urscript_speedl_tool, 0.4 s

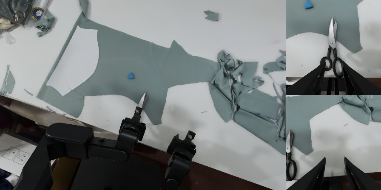R 175 976 -33, 24 81 54, 91 0 -41, 49. L -28 1005 36, 14 92 38, 95 -1 -32, 43. Camera 1070, 0 99 16, 100 0 0

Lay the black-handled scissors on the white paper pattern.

speedl(in_tool([-0.002, 0.002, 0.001, 0.00, 0.00, 0.00]), a=5) # right
rq_move(130) # right
speedl(in_tool([0.002, 0.000, 0.000, 0.01, 0.00, -0.01]), a=5) # left
rq_move(144) # left
